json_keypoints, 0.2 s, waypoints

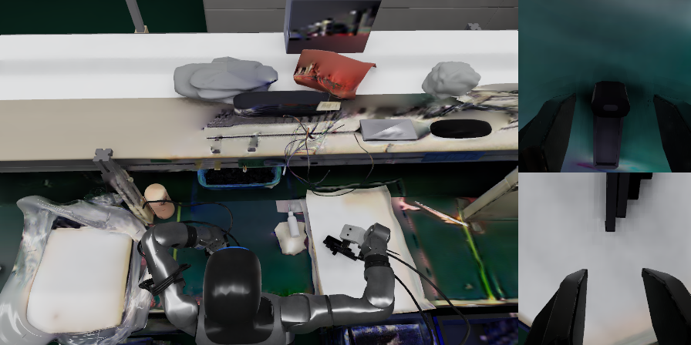R 185 -384 108, -2 -4 -100, 85 -53 0, 33. L 224 82 17, -2 1 -100, -30 95 1, 49. Camera -96 -29 1101, 51 -3 -86, -4 -100 1
{"right": {"points": [187.8, -380.0, 227.7, 163.1, -370.4, 107.8, 207.8, -398.1, 107.9]}, "left": {"points": [226.1, 81.1, 137.1, 213.7, 115.1, 17.6, 234.4, 49.2, 16.7]}}

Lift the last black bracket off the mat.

{"right": {"points": [187.1, -381.3, 227.4, 162.7, -370.7, 107.5, 207.4, -398.7, 107.5]}, "left": {"points": [225.1, 78.8, 135.0, 214.4, 112.9, 15.2, 233.8, 45.6, 14.8]}}
